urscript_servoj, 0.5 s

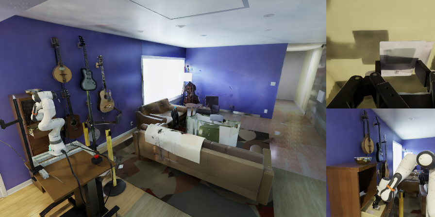R joints -2 -2 -4 -153 4 174 -4, 516 -53 161, 40 -2 -91, 7 100 0, 54. Camera -2014 610 1016, 56 -78 -28, -81 -58 0
servoj([-0.0356, -0.0435, -0.0615, -2.6707, 0.0632, 3.0421, -0.0657])
rq_move(96)

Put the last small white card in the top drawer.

servoj([-0.0268, 0.1317, -0.0825, -2.5629, -0.0245, 3.1142, 0.0537])
rq_move(97)
